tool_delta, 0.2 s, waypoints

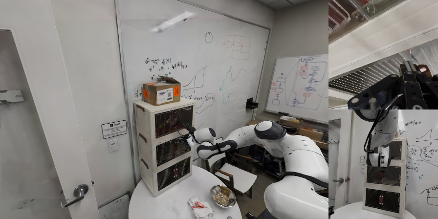R 95 613 985, -70 51 50, 71 54 45, 0. Camera 1105, -1 31 95, 100 2 0

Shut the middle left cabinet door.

R499500500500500500501
